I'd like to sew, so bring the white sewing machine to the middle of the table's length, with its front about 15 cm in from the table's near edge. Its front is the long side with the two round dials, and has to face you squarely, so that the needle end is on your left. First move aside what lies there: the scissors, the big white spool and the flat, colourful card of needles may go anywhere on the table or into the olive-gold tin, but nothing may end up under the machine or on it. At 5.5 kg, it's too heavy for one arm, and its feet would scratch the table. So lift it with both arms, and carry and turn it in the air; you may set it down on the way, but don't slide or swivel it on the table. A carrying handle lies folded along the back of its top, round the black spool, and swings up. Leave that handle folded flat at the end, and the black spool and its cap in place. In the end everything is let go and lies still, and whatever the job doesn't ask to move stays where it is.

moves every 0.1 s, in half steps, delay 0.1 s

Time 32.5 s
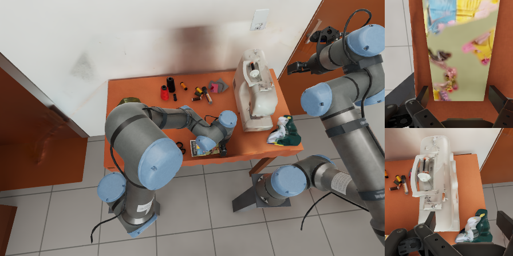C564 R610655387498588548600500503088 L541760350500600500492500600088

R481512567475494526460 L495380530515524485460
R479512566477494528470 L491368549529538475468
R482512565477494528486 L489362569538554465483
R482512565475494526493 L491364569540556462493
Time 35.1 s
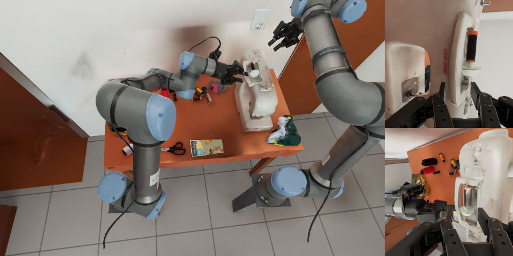C564 R595665434437576488577563497040 L570691412591540504540409509040

R488510497 L524514502
R488510497 L504488502
R488508497 L502468502502500500500
R488508497 L502448502505502509500
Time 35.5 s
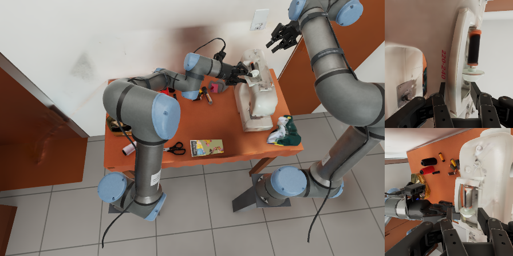C564 R593667433437576488577563497040 L575691413591540504540409509040

R488508497 L506442501508504517500
R490510497 L520438500510506525500
R490510497 L530440499509506527500
R490510497 L548448501509506529500
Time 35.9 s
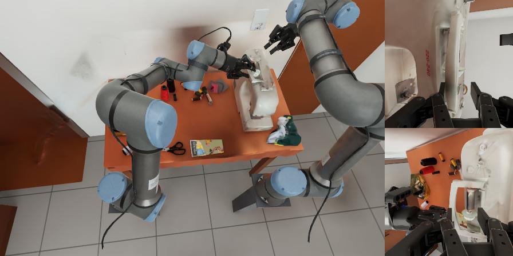C564 R592669433437577488577563497040 L576682413587550504550413504040

R488508497 L558458502509506531500
R488508497 L564474502507506531500
R488510497 L562488502505506531500
R488512497 L552498501504504522500
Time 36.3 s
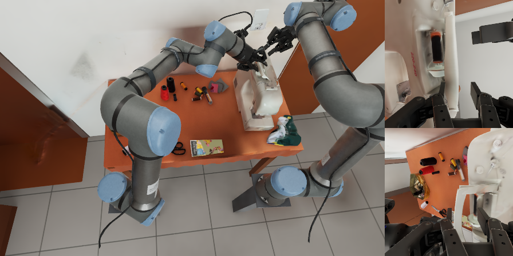C564 R590671432437577488577563497040 L586674413576565504565424498040

R486514497 L544502502502504516500
R480520496 L528506501501504508500
R476524496 L520506502
R500500500 L500500500500500500500
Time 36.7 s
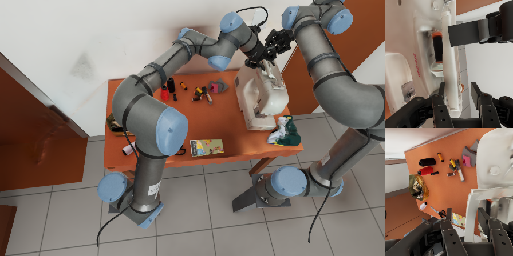C564 R589673432437577489578563497041 L593673413569572503572431496041

R500500500 L500500500
R520480506 L500492502
L499486506
L499490506
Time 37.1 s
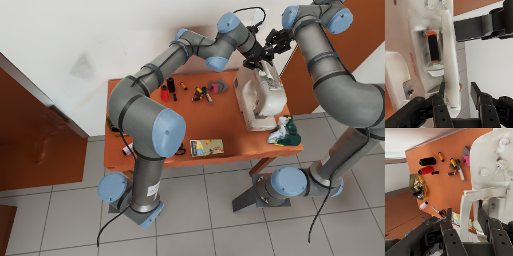C564 R589673432437576488577564497041 L591672412570572503572430496040

L492502501
L494504499
L494504499
L494504499
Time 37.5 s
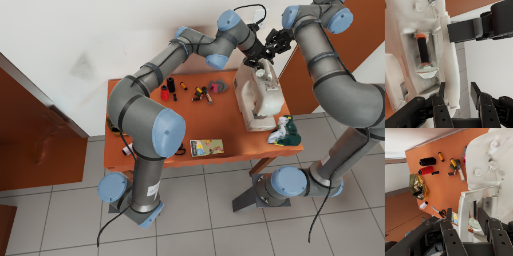C564 R589673432437576488577564497041 L590670412570572503572430495040

hold
hold
hold
hold
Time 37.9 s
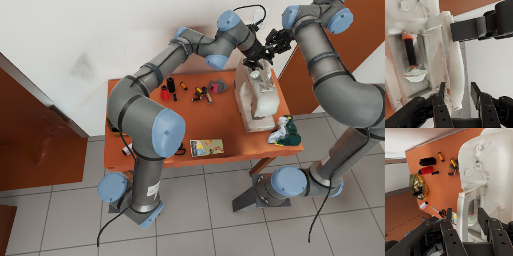C564 R589673432437576488577564497041 L590671412569572503572431495040

hold
hold
hold
hold
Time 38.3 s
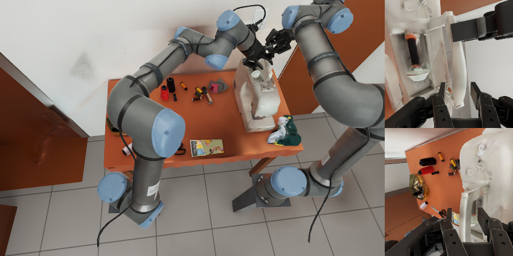C564 R589673432437576488577564497041 L590671412569572503572431496040

R492510497 L510508501504502496500
R485518492500498500500 L522516502509504495500
R479526490500496500500 L532526503513508493500
R477524488502494500500 L536534502513508495500
R477524490 L532534503513508495500
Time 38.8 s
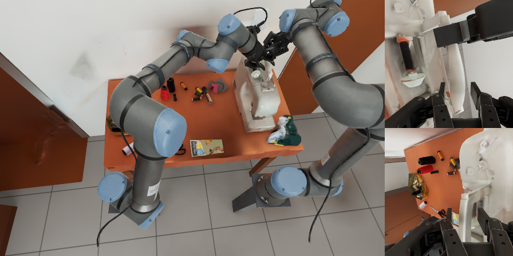C564 R587676431437576487577564498041 L593673413572569505570429490040

R479522490 L532530501511506495500
R485516492500498500500 L522522502508506497500
R488510495 L516516500504504496500
R492502497 L506510501
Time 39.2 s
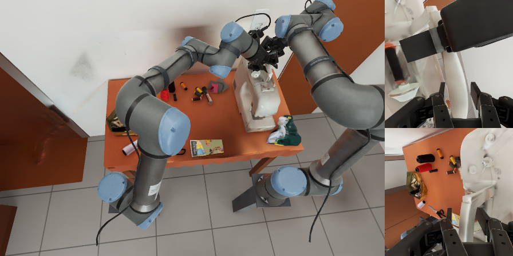C564 R584680430437577487577563500041 L598677413574567507567428482040

R496502498 L504508500
L502506500
L502506500
L502504500
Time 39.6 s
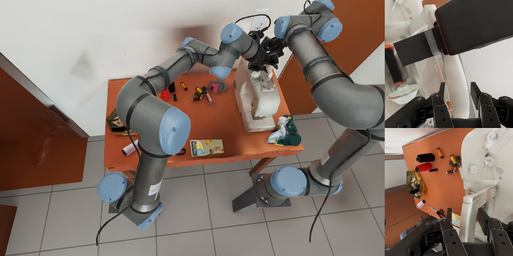C564 R584680430437577486577563500041 L598677413575566507566427482040

hold
hold
hold
hold
R500500500500500500483 L500500500500500500492
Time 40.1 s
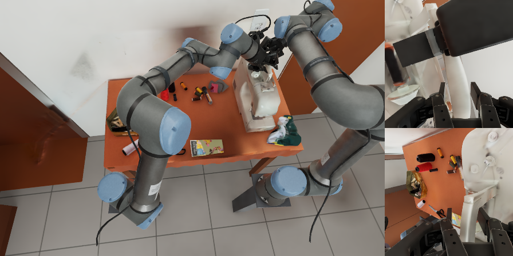C564 R584680430437577486577564500041 L598678413575566507566427482040

R500498500500500500483 L498500502500500500492
R500498500500500500477 L498500502500500500487
R500498500500500500493 L498500502500500500494
R500498502500500500477 L498498502500500500489
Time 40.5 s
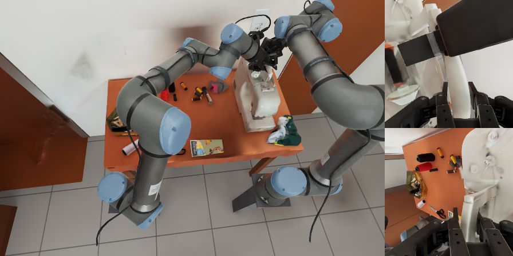C564 R583680430437577486577564500022 L598678413575566507566427482030

R500498502500500500480 L498498502500500500494
R500498502500500500480 L498498502500500500473
R498498502500500500480 L500496502500500500476
L500496502500500500476
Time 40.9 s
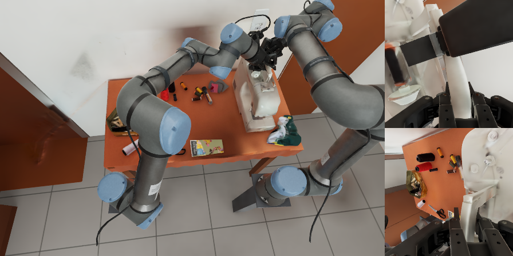C564 R584680430437577486577563500021 L598678414574566506566427482024

R500496500 L500496502500500500476
R500494498 L500492504
R500492498 L500490504
R500490500 L500486504
